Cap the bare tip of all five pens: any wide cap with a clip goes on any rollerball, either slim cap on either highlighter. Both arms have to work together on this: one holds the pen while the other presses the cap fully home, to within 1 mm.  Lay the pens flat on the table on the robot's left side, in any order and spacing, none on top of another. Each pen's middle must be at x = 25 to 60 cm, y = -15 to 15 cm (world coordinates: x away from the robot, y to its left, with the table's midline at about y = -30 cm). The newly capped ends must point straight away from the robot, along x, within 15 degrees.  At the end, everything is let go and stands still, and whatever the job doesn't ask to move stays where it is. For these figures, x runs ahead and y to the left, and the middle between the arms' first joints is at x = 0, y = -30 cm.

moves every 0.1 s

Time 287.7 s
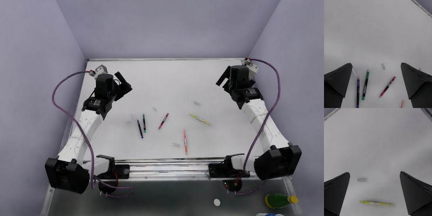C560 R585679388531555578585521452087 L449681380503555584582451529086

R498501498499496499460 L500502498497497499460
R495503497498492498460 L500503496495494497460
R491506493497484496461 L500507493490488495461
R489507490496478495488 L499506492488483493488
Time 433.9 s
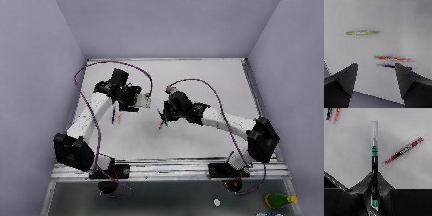C560 R498706355446570546584539539009 L460693370538587532492537408066

R462514514505521490493 L471488490489486493500
R473512511504517492493 L480490491492489494500
R475514510504516492493 L481491491492490494500
R475515510504516492493 L481492490491490494500
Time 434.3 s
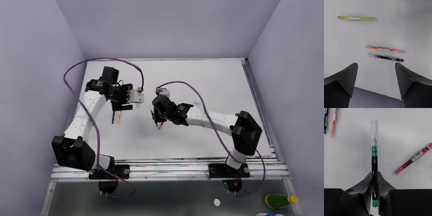C560 R487709358457572555590532529009 L452692369536588531505531405066

R465516510505517492493 L474490491491487493500
R471517504504513493493 L479491493492489494500
R474520503504513492493 L480495492491489493500
R475520505504514492493 L479496492490488493500
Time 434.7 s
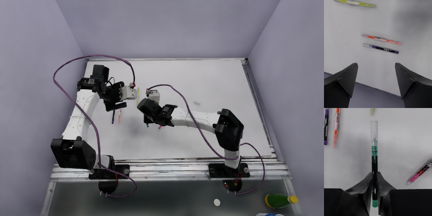C560 R476712359466573560594526521009 L443689368534588532519527405066

R469518508505514492493 L475497492489486492500
R465523504504513491493 L467499493488483492500
R469527501504513490493 L465501492487482491500
R480523501503512491493 L474502492488486492500
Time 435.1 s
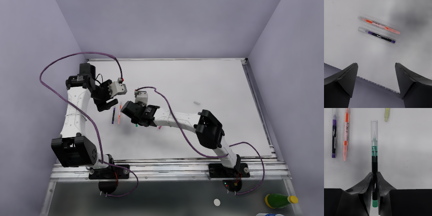C560 R462716361474572565597523513009 L431688366531590532537519409066

R485522501504511491493 L476502492489487492500
R487521500504511490493 L478503492489487492500
R485522502504510491493 L485502494491490492500
R487527500504508491493 L491502496493493493500
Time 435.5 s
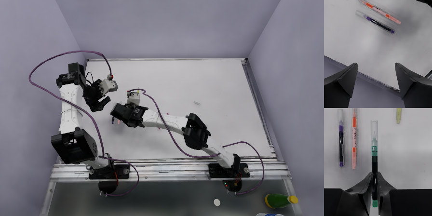C560 R453720362481571568598521506009 L422689365529591530550512414066

R500528496502506490493 L501501497495498494500
R507528497502505491493 L505500498496500494500
R509524498503504493493 L506499499497500494500
R506521499503504495493 L506499499497500494500
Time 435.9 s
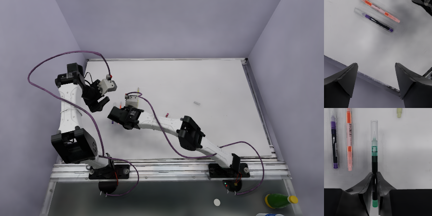C560 R453725362485572567599516504009 L422689364530591529551510414066

R505524499503503495493 L506500500497500494500
R504523499503503496493 L505500500497500495500
R505525499503502496493 L503501499498500497500
R504527499503502496493 L501500498
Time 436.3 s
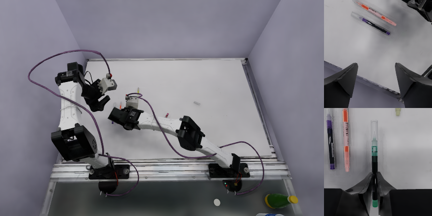C560 R453727362486573567599516503009 L423690365533591526551506414066

R504526499504502496493
R502519500504502497493
R502518500504502497493
R502517500504502497493
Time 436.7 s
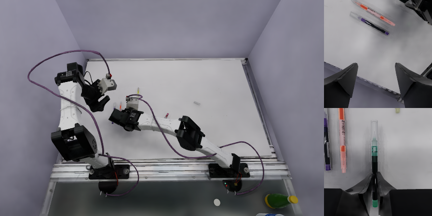C560 R453730362486573567599516503009 L423690364534590526551505414066

R503517499504502496493
R504517499503502496493
R505517499503502496493
R505517499503502496493
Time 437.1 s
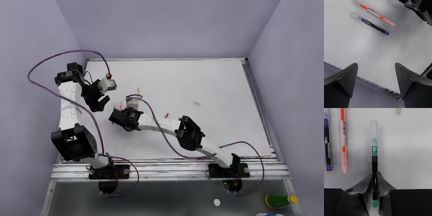C560 R453730362486572568599516503009 L423690364534590526551505414066

R505517499503502496493
R503514498503502496493
R501510498502501497493
R501505499
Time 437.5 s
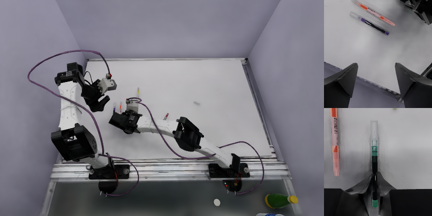C560 R454734361490571570599513502009 L423690364534590526551505414066

hold
hold
hold
R501500500499500500516
R501500500499500500516
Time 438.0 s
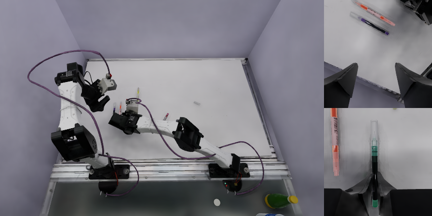C560 R454734361490570570599512502016 L423689364534590526551505414066

R501500500499500500514
hold
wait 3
R500499499
R500498499
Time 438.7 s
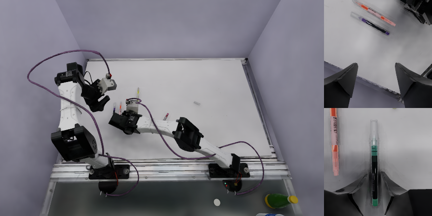C560 R454734361490571570599512502023 L423689364534590526551506414066

R499489499
R499480500
R499466501
R499456501
